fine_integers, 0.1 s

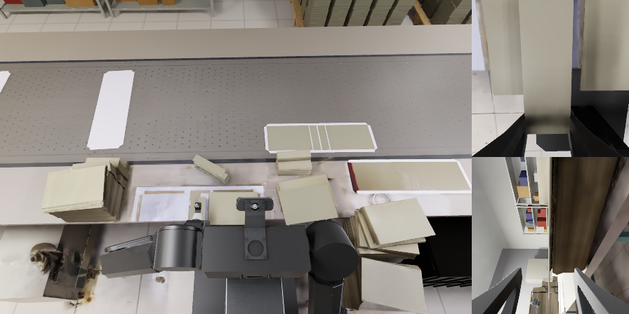R 179 -283 71, 92 40 1, 1 1 -100, 50. L 190 210 21, 24 0 -97, 0 -100 -1, 37. Camera -159 43 1249, 50 0 -86, 0 -100 -1
17881,-28328,7067,-13668,9013,-9030,4964,18955,20955,2132,-31127,69,-3844,3680

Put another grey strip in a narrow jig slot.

17895,-28410,7112,-13752,9021,-9026,4974,18535,20566,373,-31152,-115,-4016,2624
